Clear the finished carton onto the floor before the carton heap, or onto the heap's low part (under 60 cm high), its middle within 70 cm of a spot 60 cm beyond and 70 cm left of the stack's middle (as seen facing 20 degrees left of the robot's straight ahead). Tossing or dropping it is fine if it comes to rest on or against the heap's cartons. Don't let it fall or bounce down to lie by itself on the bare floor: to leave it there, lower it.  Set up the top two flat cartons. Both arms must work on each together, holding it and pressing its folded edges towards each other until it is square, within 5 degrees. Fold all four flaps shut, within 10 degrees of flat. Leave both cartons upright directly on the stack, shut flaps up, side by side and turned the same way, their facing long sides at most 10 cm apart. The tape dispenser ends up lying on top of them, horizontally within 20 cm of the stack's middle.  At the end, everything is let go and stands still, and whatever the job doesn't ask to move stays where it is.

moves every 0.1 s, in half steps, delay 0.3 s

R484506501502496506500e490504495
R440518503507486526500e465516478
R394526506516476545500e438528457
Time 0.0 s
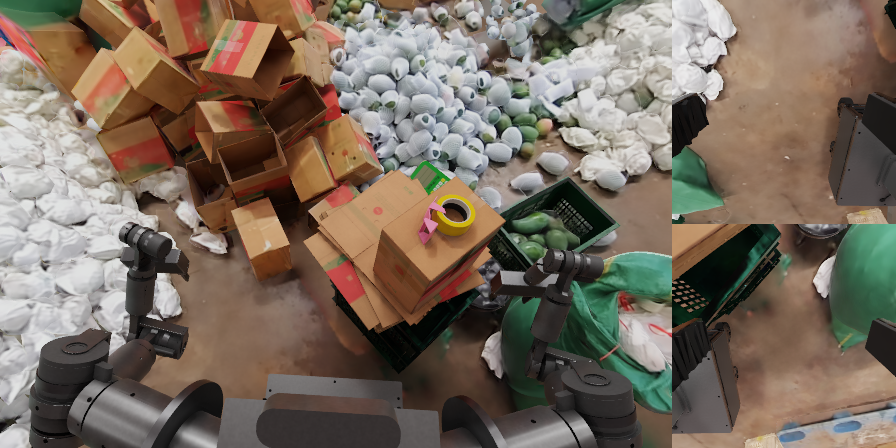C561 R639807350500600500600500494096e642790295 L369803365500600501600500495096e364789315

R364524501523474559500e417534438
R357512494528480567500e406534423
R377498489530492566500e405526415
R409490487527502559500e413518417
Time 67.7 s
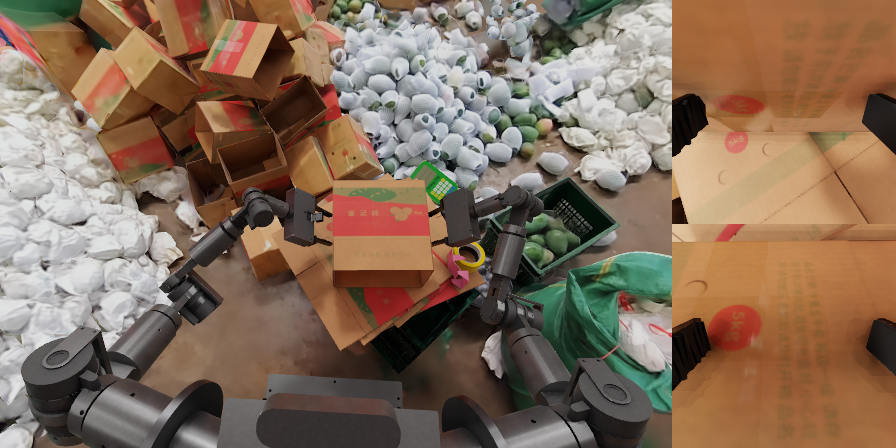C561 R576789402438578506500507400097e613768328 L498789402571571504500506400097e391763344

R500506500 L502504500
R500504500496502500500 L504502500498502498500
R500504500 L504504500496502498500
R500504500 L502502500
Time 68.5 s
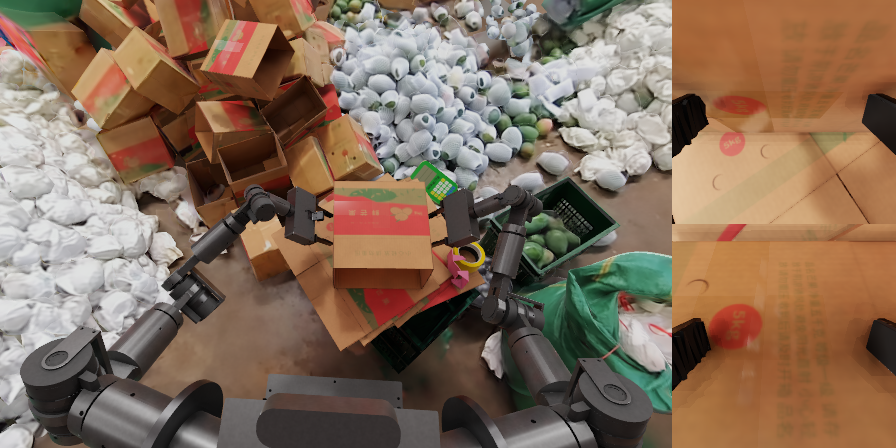C561 R576791402438578503499503400097e614768329 L498791403571571501499503400096e393761345

R500504500 L502502500
R500504500 L502502500498500500500
R500504500496502500500 L504502502
R500500500500500500500 L500500500500500500500
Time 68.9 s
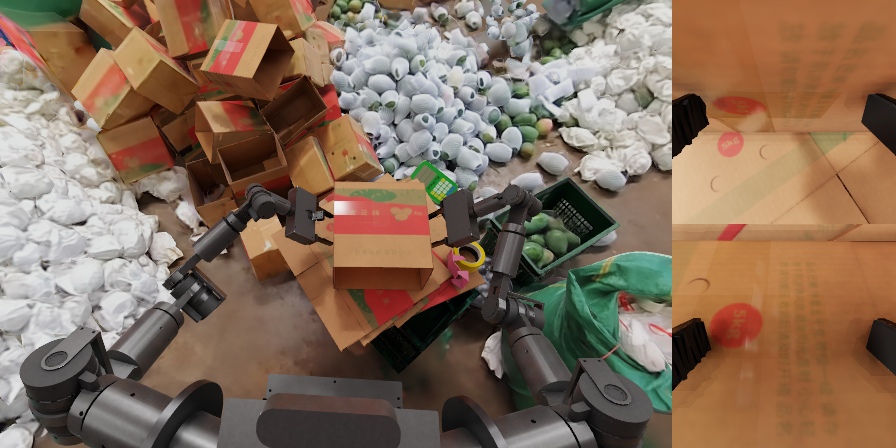C561 R577792402438578502499502400097e614767329 L498792403571571500498501400096e393761345

R500500500500500500500 L500500500
hold
hold
hold
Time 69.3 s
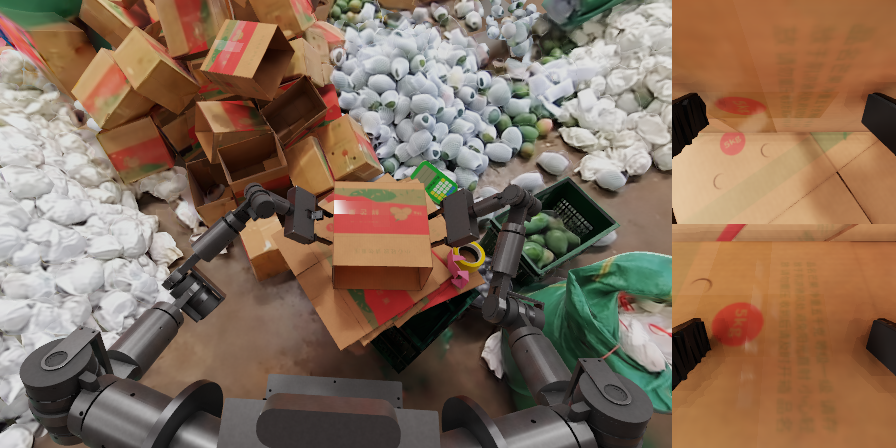C561 R576793402438578502498501400097e614767329 L498792403571571500498502400096e393761345

R512500499500500500460 L488500501500500500460
R522500499500500500460 L478500501500500500460
R524500501500500500460 L476500501500500500480
R536466500500500500460 L462464500500500500490
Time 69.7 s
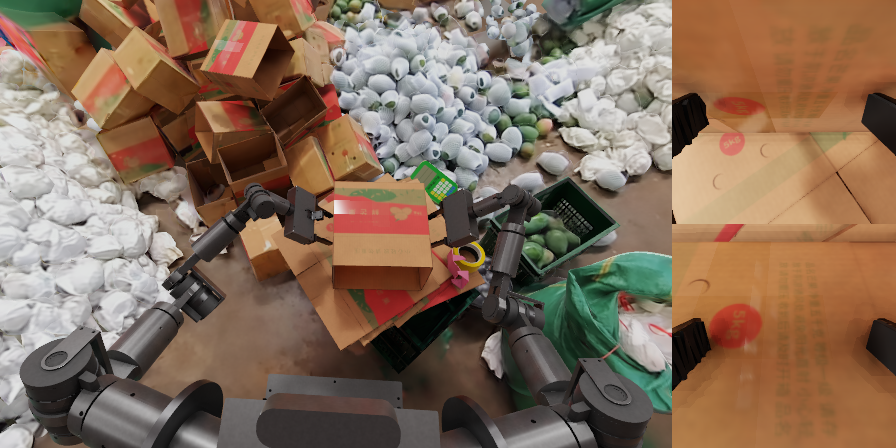C561 R578792402438578502498501400066e615767329 L496792404571571500498502400065e391761346

R550430499500500500460 L450428501
R532456502500500500473 L470454506
R508490502 L494490504
R500500500
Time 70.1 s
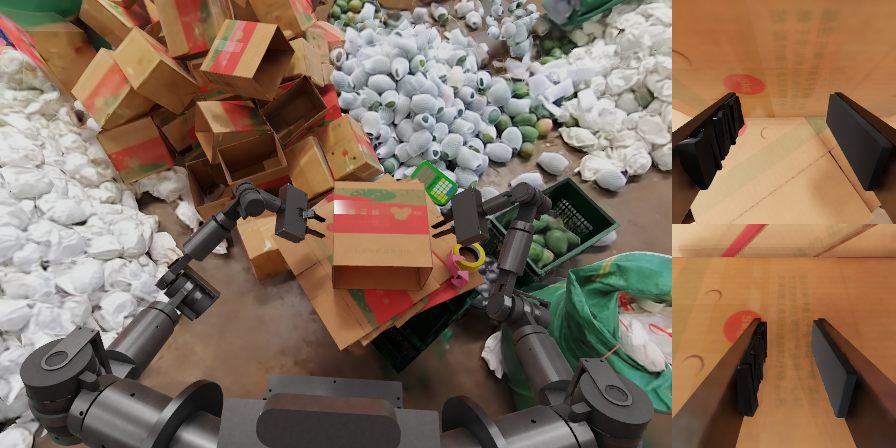C561 R585785401438578501498500400001e618765331 L488784403570571499498501400051e388761346

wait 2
L496506502502500502500e500500500
L487520511509496510500e496504498
L475534519515494519500e494506496
L465542526521492525500e492508494
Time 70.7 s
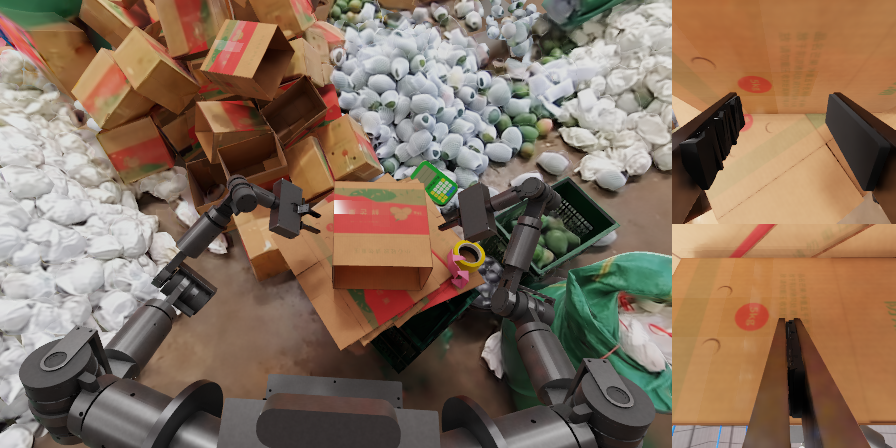C561 R586784402438578501498500400000e620763333 L487783404570571500498502400051e386760347

L458544532530490528500e485512491
L454540535536488530500e483514489
L456528534540490530500e483516489
L462516530542492528500e485514489
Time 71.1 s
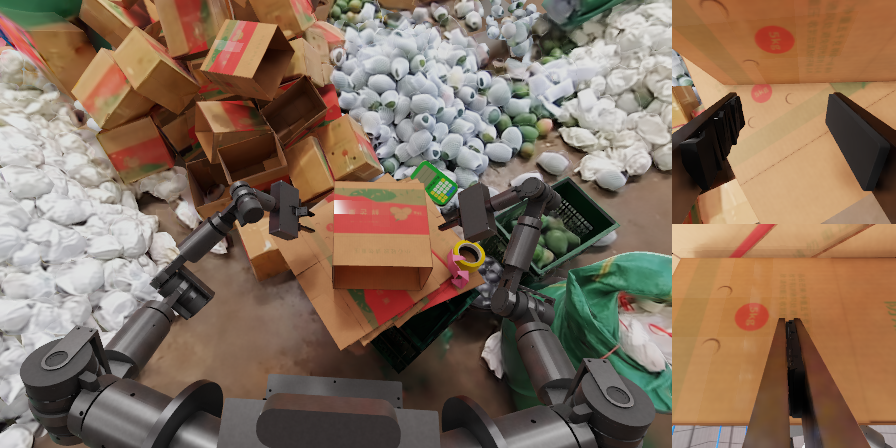C561 R586784402438578501498500400000e620763333 L478792411553582522503524403050e383762346

L469502524541494524500e485516487
L479490515541496520500e485514487
L490482507539498516500e485514489
L498478498535502512500e487512489
